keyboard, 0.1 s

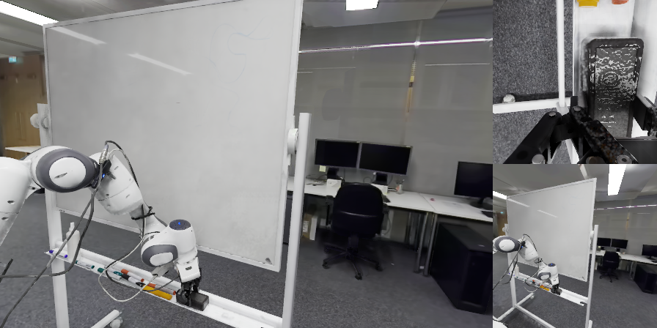R -174 691 885, 10 97 21, 36 -23 90, 49. Camera 713, 1 17 98, 100 -5 0

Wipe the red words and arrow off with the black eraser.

> x39
